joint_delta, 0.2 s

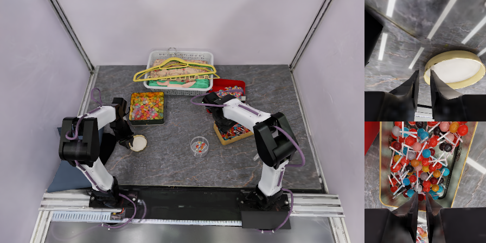R joints 31 106 74 -57 30 89, 313 -171 68, 29 -40 -87, -84 -54 -3, 9. L joints -2 99 55 -46 0 -28, 250 281 19, 0 0 -100, 45 -89 -1, 15. Camera -182 -24 989, 50 5 -87, 3 -100 -4

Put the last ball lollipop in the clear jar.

R491504517499504512499 L500500500500500500499
